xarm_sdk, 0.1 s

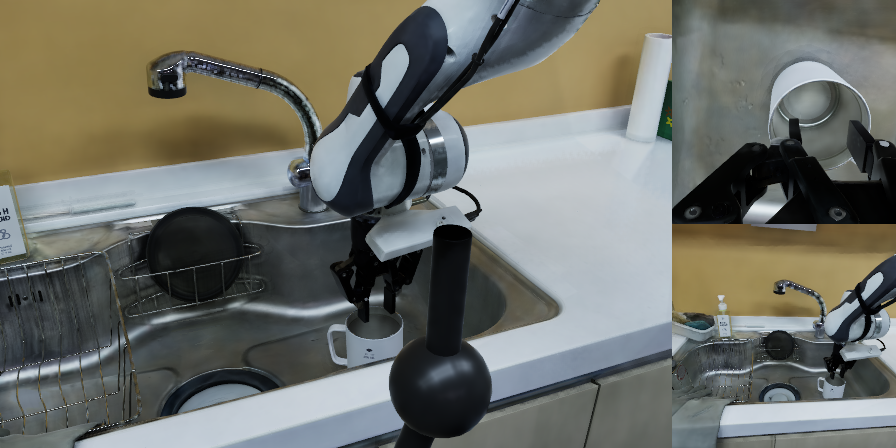R 625 66 223, 0 -2 -100, -10 99 -2, 40. Camera -45 417 742, 82 -35 -45, -39 -92 0
arm.set_servo_cartesian([625.0, 65.9, 223.2, -178.7, 0.0, -174.1])
arm.set_gripper_position(387)

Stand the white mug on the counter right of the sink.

arm.set_servo_cartesian([626.3, 37.9, 217.4, -179.8, -0.3, -178.6])
arm.set_gripper_position(383)
